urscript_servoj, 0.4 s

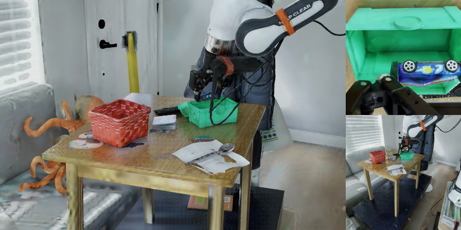R joints -4 -3 -1 -123 -18 134 55, 586 -92 81, 23 -22 -95, 75 67 2, 68. Camera 300 1217 486, 27 -90 -33, -96 -29 0
servoj([-0.0746, -0.0502, -0.0160, -2.1451, -0.3058, 2.3326, 0.9565])
rq_move(57)

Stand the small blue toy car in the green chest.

servoj([-0.0899, -0.0427, -0.0243, -2.2254, -0.3664, 2.4166, 0.9834])
rq_move(176)
